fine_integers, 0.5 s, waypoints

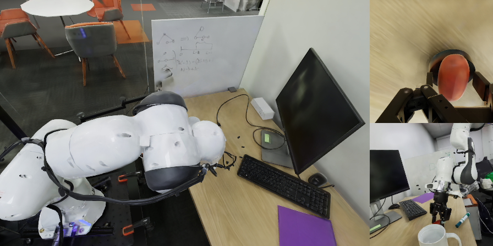R 588 173 32, 25 30 -92, -77 63 0, 60. Camera 230 -324 892, 27 62 -74, 95 -31 8
58785,17264,3157,-11846,25037,2416,5966

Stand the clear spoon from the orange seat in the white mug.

57646,16882,7526,-11977,25106,2085,5915
